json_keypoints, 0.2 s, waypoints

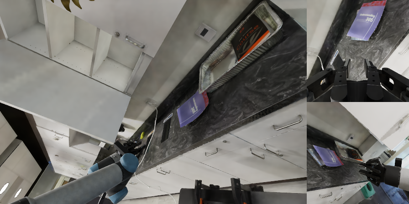R 350 297 509, 76 15 -64, -48 -54 -69, 28. Camera 57 -530 733, 59 78 -21, 23 -41 -88
{"arm": {"points": [259.7, 278.9, 585.6, 361.8, 309.8, 525.7, 339.0, 283.7, 492.5]}}

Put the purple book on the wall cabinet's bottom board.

{"arm": {"points": [339.2, 225.7, 511.4, 434.8, 272.3, 450.1, 407.5, 250.3, 412.4]}}
